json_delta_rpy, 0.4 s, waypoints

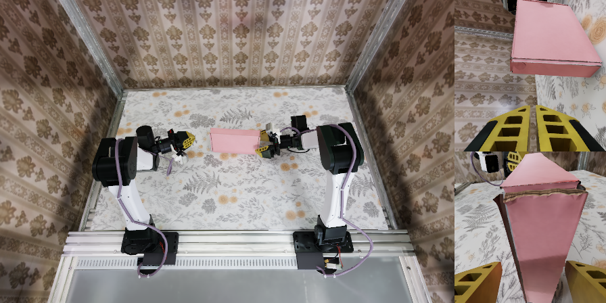R 378 -97 61, 5 97 -25, 99 -8 -9, 57. L 386 171 108, 41 -90 -13, -20 5 -98, 0. Camera -169 0 946, 50 3 -86, 0 -100 -3

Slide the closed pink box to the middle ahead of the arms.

{"right": {"position": {"x": 5.0, "y": 8.7, "z": -2.1}, "rotation": {"roll": -1.1, "pitch": -0.6, "yaw": -0.9}}, "left": {"position": {"x": -0.1, "y": 0.0, "z": -0.9}, "rotation": {"roll": 0.3, "pitch": -0.4, "yaw": 0.3}}}
